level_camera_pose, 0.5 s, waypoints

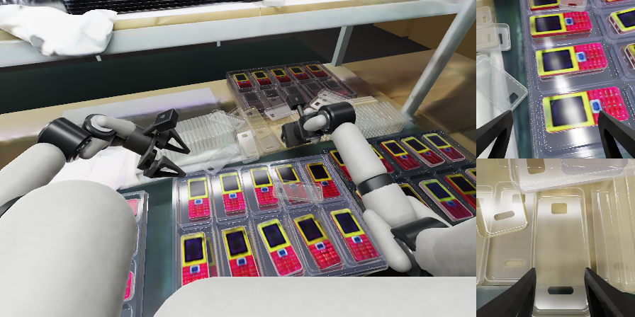R 163 489 571, -22 75 62, 95 1 32, 43. L -135 418 395, 77 64 2, 2 1 -100, 75. Base. Camera 535, 0 72 70, 100 0 0
R541622393478575562595501532043 L466604349577564502502501400075 B500500500

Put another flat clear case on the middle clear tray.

R544615380478576562594499535047
